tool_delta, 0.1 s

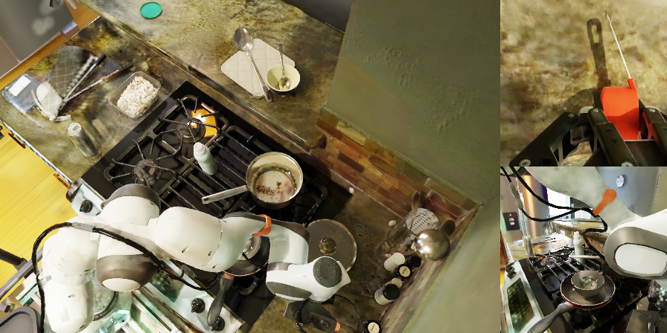R 156 1262 188, -2 100 -2, -94 -1 34, 30. Camera 1297, -1 89 45, 100 1 0

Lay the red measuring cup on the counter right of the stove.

R499491506501498499528
